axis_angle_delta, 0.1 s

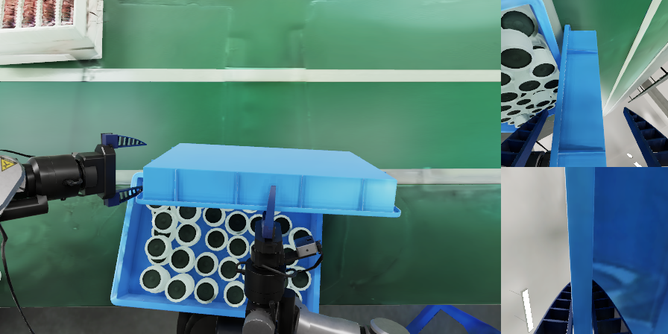R 397 -46 338, 90 -9 42, 42 -3 -91, 17. L 474 255 232, 28 -68 -67, 89 -6 44, 101. Camera 294 6 978, 23 -2 -97, -1 -100 2

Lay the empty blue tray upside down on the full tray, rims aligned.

right position: 0.0 0.0 0.0; rotation: 0.12 -0.13 0.98 0.1; gripper: 0.0
left position: 0.1 -3.2 -3.5; rotation: -0.69 0.23 0.69 0.7; gripper: 10.2
